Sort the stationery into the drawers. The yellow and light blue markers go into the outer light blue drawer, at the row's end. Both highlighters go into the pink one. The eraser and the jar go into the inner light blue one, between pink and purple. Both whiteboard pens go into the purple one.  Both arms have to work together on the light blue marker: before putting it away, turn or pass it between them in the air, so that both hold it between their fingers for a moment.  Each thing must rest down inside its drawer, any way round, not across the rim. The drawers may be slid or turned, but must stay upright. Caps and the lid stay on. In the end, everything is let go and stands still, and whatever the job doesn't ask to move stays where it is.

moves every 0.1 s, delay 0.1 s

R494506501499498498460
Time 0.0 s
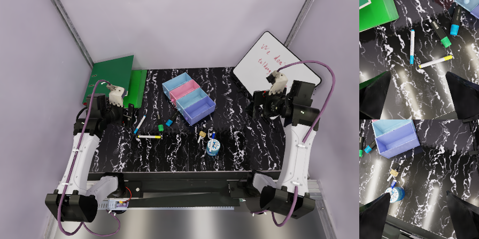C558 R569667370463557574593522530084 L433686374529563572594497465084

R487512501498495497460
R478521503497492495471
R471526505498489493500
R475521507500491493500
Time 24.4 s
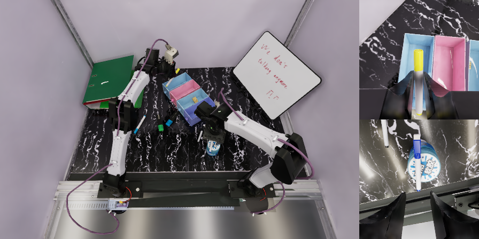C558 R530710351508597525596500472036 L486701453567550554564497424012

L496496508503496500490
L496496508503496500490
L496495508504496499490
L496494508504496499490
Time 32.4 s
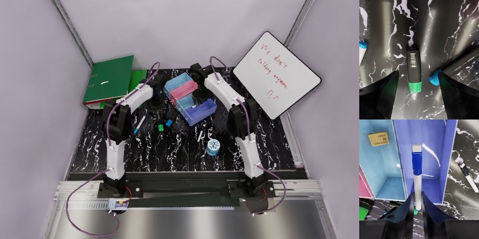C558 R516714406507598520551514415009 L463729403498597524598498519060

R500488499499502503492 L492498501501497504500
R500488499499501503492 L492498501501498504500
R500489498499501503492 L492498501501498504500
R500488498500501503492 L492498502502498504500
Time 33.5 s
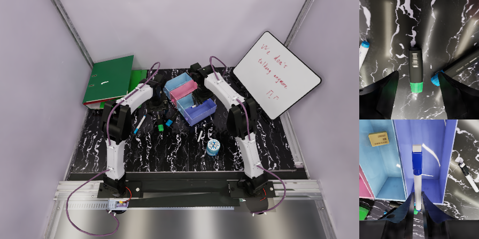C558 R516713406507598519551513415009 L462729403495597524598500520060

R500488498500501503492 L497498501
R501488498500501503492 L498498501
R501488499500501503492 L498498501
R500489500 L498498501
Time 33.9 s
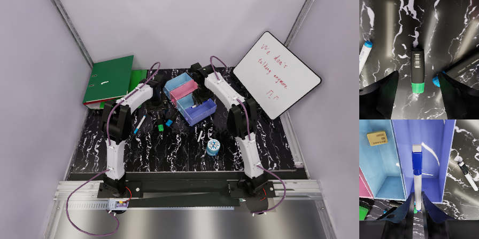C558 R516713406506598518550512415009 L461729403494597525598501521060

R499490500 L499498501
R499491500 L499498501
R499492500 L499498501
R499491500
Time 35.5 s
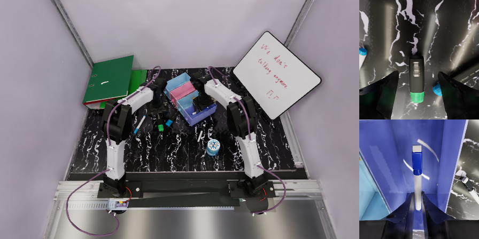C558 R516730405503599514549510414009 L462734404495596527598499521060

R496508508505499503492 L496522495
R497504507504499502492 L496522495498501501489
R497503505504499502492 L497521496499501501489
R498501503503499501514 L497519496499501501460
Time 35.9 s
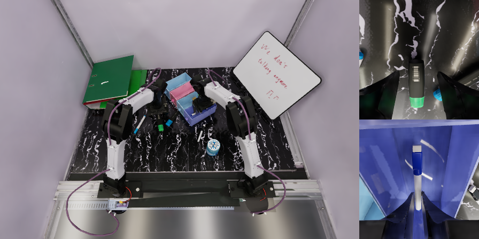C558 R515733406502599517549513414009 L462737404495596527598499521050

R499501502502499501509 L497517496498501501460
R499499502502499501508 L497514496498501501460
R499498502 L497514495498501501476
R499498502 L497514495498501501476
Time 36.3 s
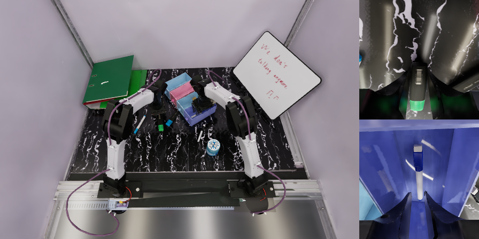C558 R515733406502599517549514414018 L462737404495596527598499521025

R499498501 L497514495498501501476
R499498501 L497514495
R499498501 L497514495
R499498501 L497514495
R499490501 L497513495
R499481501 L497513495
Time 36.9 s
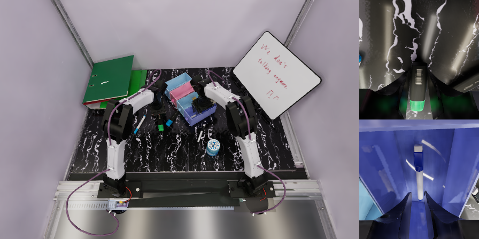C558 R515733406502599517549514414018 L462738404495596528598499521025

R499466501 L497504495
R499450502 L497496495
R499442501 L497481496
R501443497 L498466496499502501490
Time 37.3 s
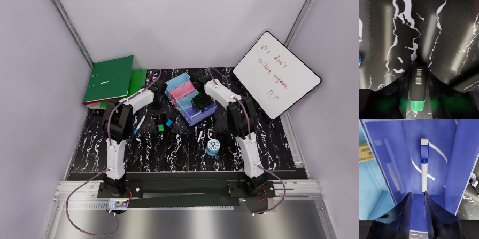C558 R514724409500598520549517415018 L462738404495596527598499521025

R505456489498495498500 L505455503503507499490
R506464486498493496500 L512447512507512497490
R507479478497490494500 L520444518511518495490
R507490471497488493500 L525442522513521494490
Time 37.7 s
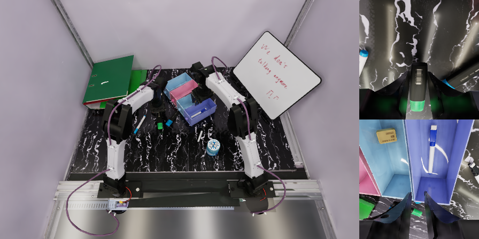C558 R514713408500598520552517416018 L462730406496596529599500515025

R507495468498486493500 L531444523514523493490
R507496466500486493500 L536445523515524492490
R503494469503485494500 L539448524515525492490
R501495474505485495500 L539452525515526492490
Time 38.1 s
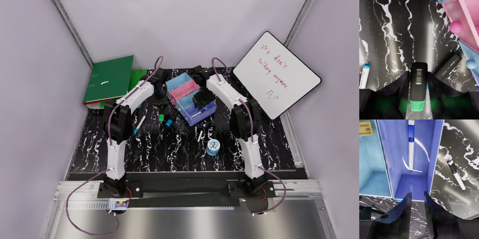C558 R517715398504599514561508421018 L469719414506592540600495496025

R501498477506485496500 L540456528515526492490
R502500480506485496500 L541463529514526492490
R502502480506485495500 L542470529513526493490
R501502481506485495500 L542472528513526493490
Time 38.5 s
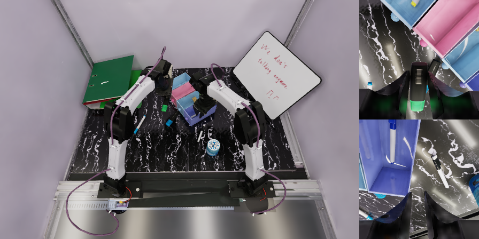C558 R518717389506599514570506429018 L478709423519585549597492476025

R500503481506485495500 L541472526514526493490
R501504481506485495500 L540470524514527492490
R502504481506485495500 L538470521515527492490
R502505481506486495500 L538471521516527491490
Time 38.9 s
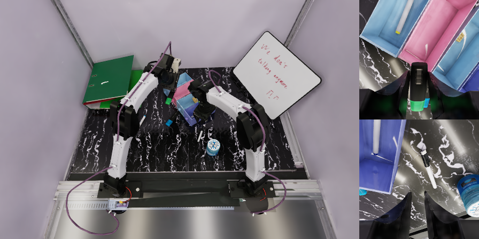C558 R519720381508598515579503438018 L486705431533579552589492456025

R502506483506486495524 L535474518516527491490
R501507485506486495524 L533475518516527491490
R501503492506489497518 L527476514514521492490
R501504495506489497500 L525476513514521492490
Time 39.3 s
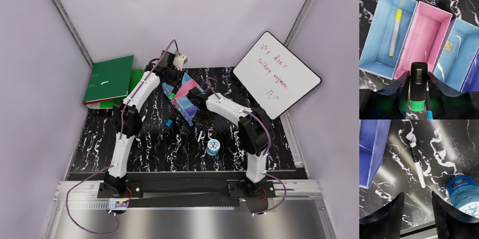C558 R520723375510598517585500448041 L493703435546573551578493438025

R501503497506489497500 L523477511514521491490
R501503497505490496500 L521477511513519491490
R500503498505490496500 L519479512513518491490
R500503500505491497500 L517481512513517492490
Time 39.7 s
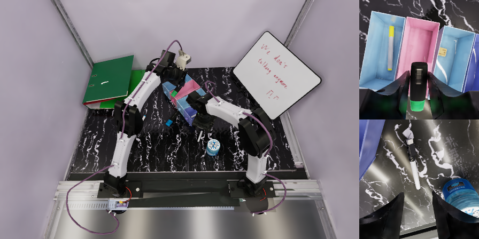C558 R520725373510598519589499454041 L497702437556568548569495428025

R501504501504491497500 L517481511512516492490
R501505502504493497500 L515483510511513493490
R500504503504494498500 L514484508509511493490
R500506502504495498500 L513484507508509493490
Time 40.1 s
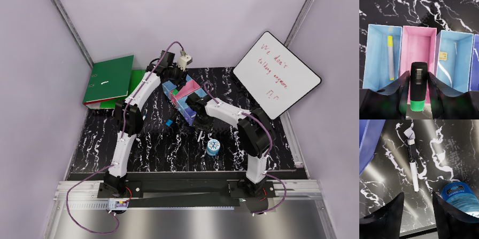C558 R520727373510597520591499458041 L499703439561564546562497422025

R501505501503496497500 L511484506507507494490
R500502502503496498500 L509484505506506494490
R500501502503497498500 L508485505505505495490
R500501502503497498500 L507485504505505495490
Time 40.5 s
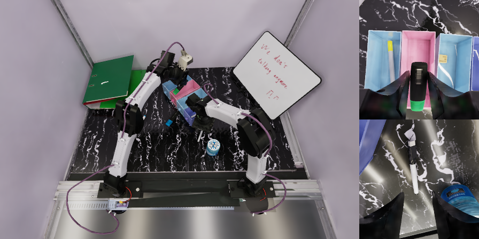C558 R520728373510597521591499459041 L500703439563562546560498420025

R500501501503497498500 L507485504505505495490
R501500501503497498500 L507484503505505495490
R501501501503497497500 L507483503505505495490
R501501500502497497500 L507483503505505495490
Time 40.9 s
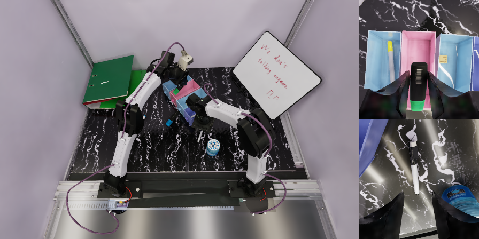C558 R520728373510597521592499460041 L500703440563563546560499420025

R501500500502498497500 L507483503505505495490
R501500500502498498500 L507483503505505495490
R501501500502498498500 L507483503505505495490
R501501500502498498500 L506484503504504495490
R501500500502498498500 L504486503504503496490
R501500500502498498500 L503490502503501497490
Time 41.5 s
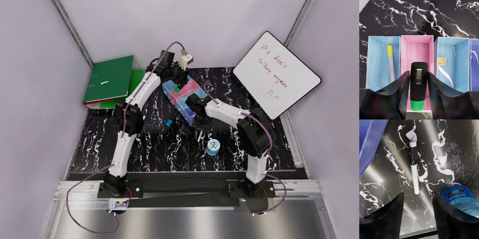C558 R520728373510597521592499460041 L501700440567559546557499418025

R501501500502498498500 L502495500
R501501500502498498500 L501497499
R501500500502498498500 L500498498
R501501500502498498500 L500499497
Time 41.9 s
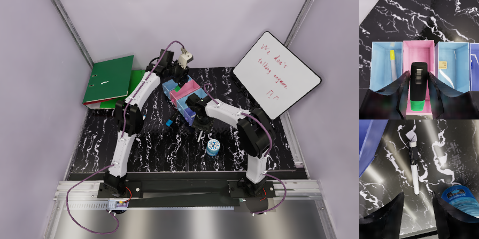C558 R520728373510597521592499460041 L502699441568557547557500418025

R501500500502498498500 L500500496
R501501500502498498500 L500500496
R501501500502498498500 L499500496
R501501500502498498500 L499500496
R501501500502498498500 L499500496
R501500500502498498500 L499500496
R501500500502498498500 L499501496
R500500500502498498500 L499500496
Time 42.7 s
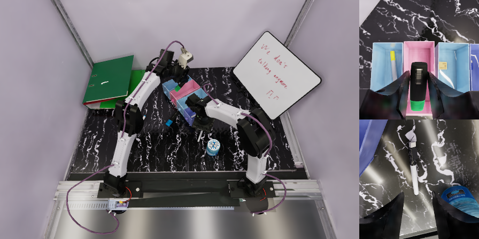C558 R520728373511597521592499460041 L502699441568557547557500418025

L499500496
L499500496
L499500496
L499501496
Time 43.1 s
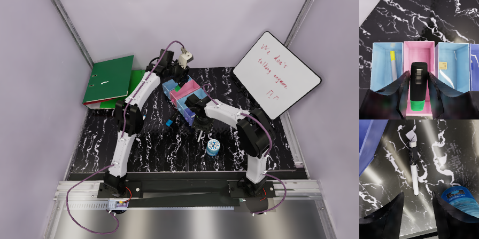C558 R520728373511597522592498461041 L502699441568557547557500418025

L499501496
L499499497
L500495498
L500494498
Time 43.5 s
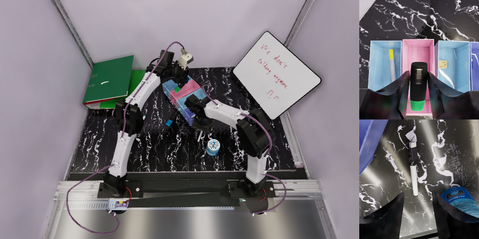C558 R521729373512597523592498462041 L501701441567558546557499418025

L500494498
R499501501500499500491 L500496498
R499502501501499500491 L500498499499500500490
R498510502501498500493 L500507500
R498518503501498499500 L500516500
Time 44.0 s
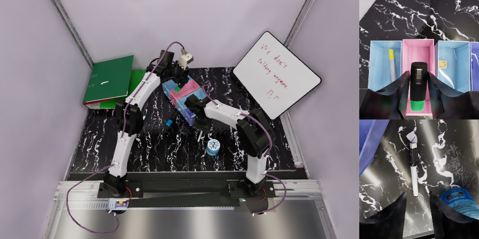C558 R520729374512596524593498462033 L501701441567558546557499418025

R499522504 L500529500
R498524505 L500539500
R499523505 L500534501
R500521504 L501523504504500498490
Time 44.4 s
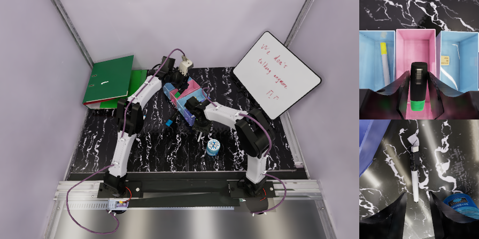C558 R520733374511596526593499464033 L501716439566562542557496418025

R500518503 L502514506505500497490
R501517502 L502510506505500497490
R501517502 L502504506505500497490
R502519501 L502502504504500498490
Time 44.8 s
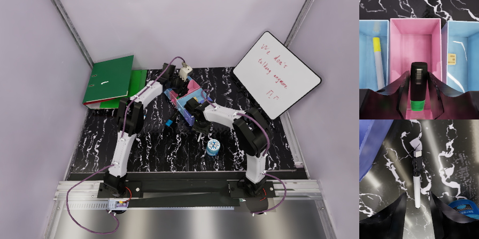C558 R520736375511596526593499464033 L501722440567560544557497418025

R502519501 L501501502503500499490
R502519500 L500501501
R502516500498500499467 L500502500501499500514
R502513500498500499467 L499502499500499500509
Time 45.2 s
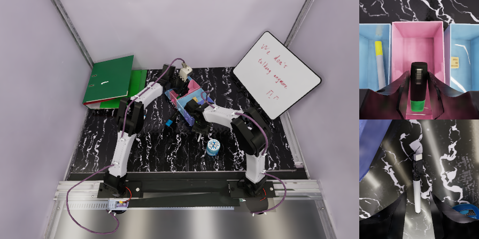C558 R520738375511596526593499464021 L502723441568558545556499417025

R502511500498500499479 L499502498499499500508
R502510500498501499492 L499501498
R502510500498501499492 L499500498
R502510500498501499492 L499500498
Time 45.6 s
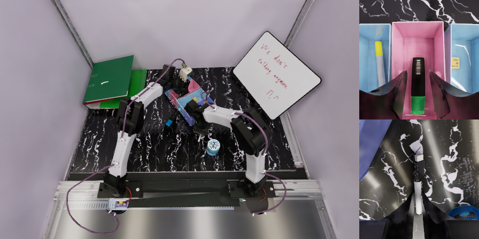C558 R520738375511596527594500465009 L502723441568558545556499417034

R502510500 L499500498
R502510500 L499500498
R502510500 L498500498
R502510500 L499492498
R502510500 L499482498
R501501499 L499465499
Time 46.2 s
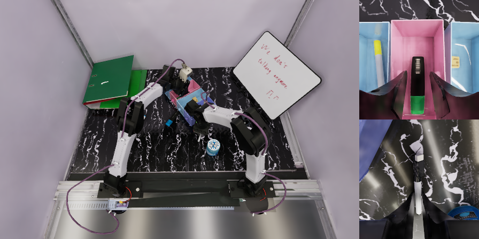C558 R520738375510596527594500465009 L501724441568558545556498417034

R501492499 L499450499
R501480499 L498442497502498499500
R501468499498501499492 L495446491502496499500
R500460501498505501492 L486463475500494500500
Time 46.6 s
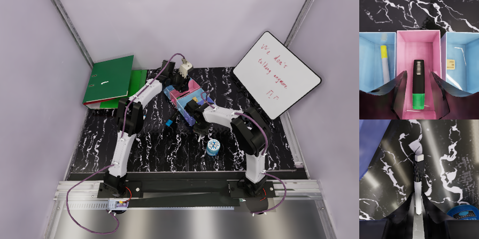C558 R520736375512596525594498465009 L501712440568557546557498418034

R500456502498508503492 L480472464500493500500
R502464500498508503492 L483480470501493500500
R503464502498510504492 L485481474504493498500
R502462504498512506492 L486484477506492497500
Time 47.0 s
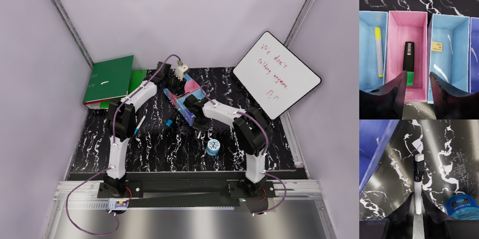C558 R520731376513596524592497461009 L496709431566559547560497420034

R499464505499510507492 L486492479504493498500
R498464509499511508492 L485492477505492498526
R498466509498512508492 L486488478507492497526
R498469508498511507492 L488491479506493498520
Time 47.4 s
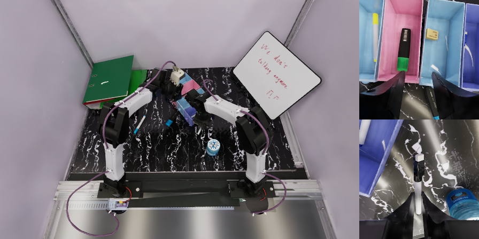C558 R520724380511597523588501453009 L490712421563559550564497423058

R498472512498512507492 L488491477506492498500
R499478512496512506492 L489491478507492497500
R499483509495510505492 L491495480505493498500
R499484513496511506492 L490497479505493498500
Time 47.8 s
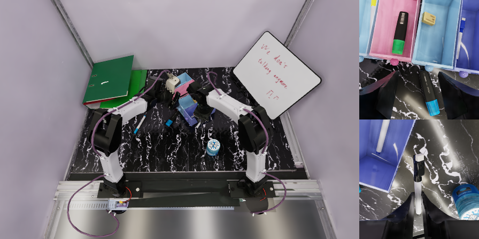C558 R519718386509597524583506445009 L484714411561558554568497427060

R499483514495512507492 L490496481506492498500
R498482520496514508492 L487503475505491498500
R498482524496515509492 L487503474505491498500
R498484522495515508492 L489502480506490497500
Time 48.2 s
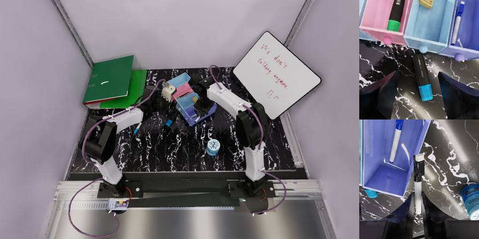C558 R519715393507597522576509436009 L480717402558557558572498430060

R498486521495515508492 L490502483506490497500
R497487519495515508492 L492504487506490497500
R498488516495515508492 L494505490505490497500
R499488508495512507492 L497501497505491498500
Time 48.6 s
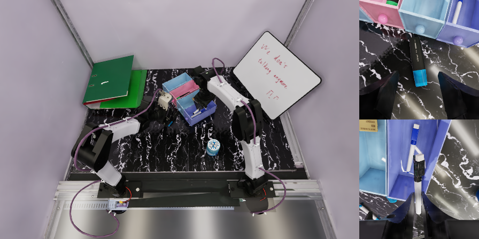C558 R518714402504598520567512427009 L477721395555555563576499435060

R499488506495512507492 L499501500505491498500
R499489504495512507492 L500500503505491498500
R498489504496511507492 L499501502504492498500
R499490504497510507492 L500502504504493498500
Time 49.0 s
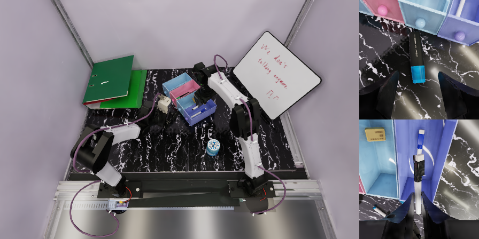C558 R518713406502598518559513421009 L477724394552553567579499439060

R499490503496510507492 L501503506503493498500
R498489504497509507492 L502505506503493499500
R498489505497507506492 L503508505502494499500
R499491504497506505492 L502513504500495500500
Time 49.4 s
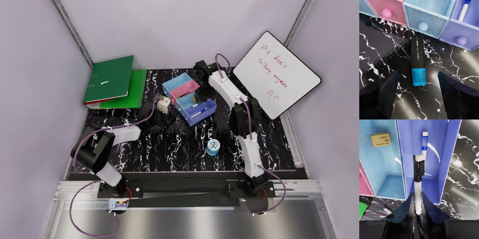C558 R518712409500598518553515417009 L477723395550549571582500442060

R499490503497504504492 L501513504500496501500
R499491500497503503492 L500510504500496501500
R500491497497503503492 L500507502500497501500
R500491495497503503492 L500505501
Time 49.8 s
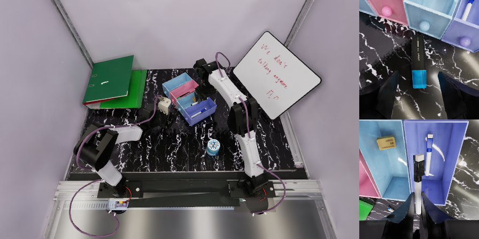C558 R518713410500598517552515416009 L477725396550549571582500443060

R500491495498503503492 L500506501
R500491495498502503492 L500506500
R500491496498502503492 L500506500
R500491496498502503492 L500506500
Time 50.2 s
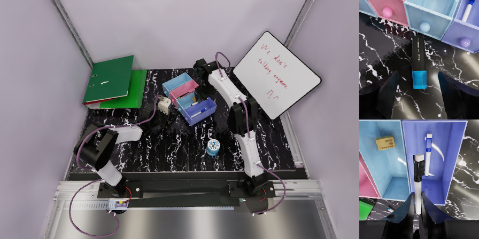C558 R518713410500599517552514416009 L477725396550549571582500443060

R500491496498502503492 L500506500
R500491496498502503492 L500506500
R500491496498502503492 L500506500
R500491496498502503492 L500505500
R499493498 L499503500
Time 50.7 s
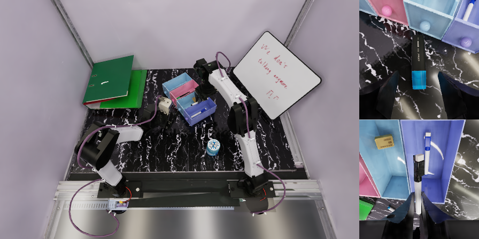C558 R518711410499599516550514415009 L477726396548550572583500444060

R499495498
R499497498
hold
hold
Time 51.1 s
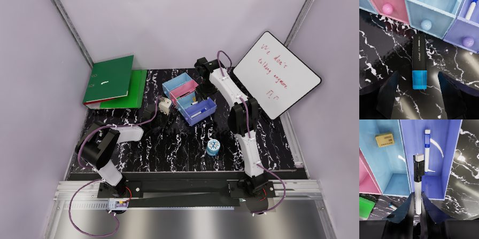C558 R518710409498599515550514414009 L477726396548550572583500445060

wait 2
R499501500 L501502501
R499503500 L502505501
R499512499501499500492 L503513504500499500500
R499521499 L505520506
R499532500 L506522508
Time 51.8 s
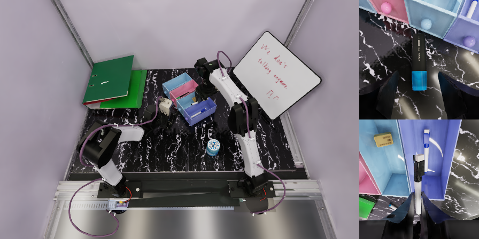C558 R518715408499599511550510414009 L478730397547551572584500445060

R497528504504499501492 L506519509
R495523509508499503492 L505509509
R494521510509499503492 L505501509503500498500
R494516510509499503492 L505501508
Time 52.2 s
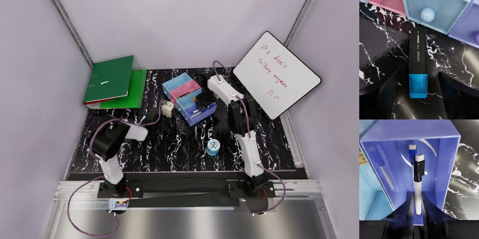C558 R519729406501600507550506413009 L479736398547551572584500446060

R493511511509499503492 L504503507
R493503511509499503492 L503505505
R494500509508499503492 L502508503
R496497506507499502492 L501510502498500501489
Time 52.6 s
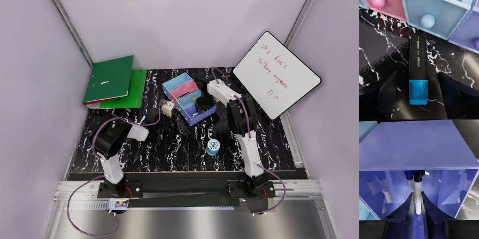C558 R519734407500599511550509414009 L480736399548548574584500446060

R497498505506499502492 L500513501498500502489
R497498503505499501514 L499513499497500502460
R497498503504499501509 L498513498496500503460
R497497503504499501508 L497513497496500503460
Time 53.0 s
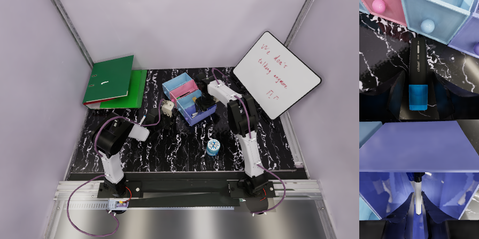C558 R518735408499599513550511414019 L481736401548545575584499446027

R497496502503499501500 L497513496495500504474
R497496502503499501500 L497513496495500504474
R498496501503499500500 L497513496495500504474
R498496501503499500500 L497513496495500504490
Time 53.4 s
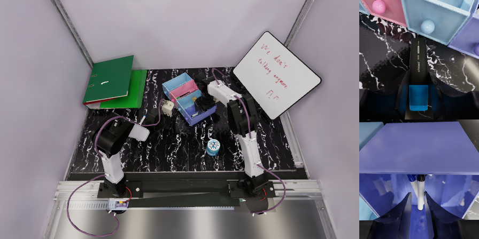C558 R518735408499599513550512414018 L481736401548545575584500446027

R498496501503499500500 L497513496495500504490
R498496501503499500500 L497513496495500504490
R498488501 L497513496495500504490
R499479501 L497513496495500503490
R500464502 L493505496495500503490
R500448502 L490497495495500503490
R500436502503499500500 L485485494495501504490
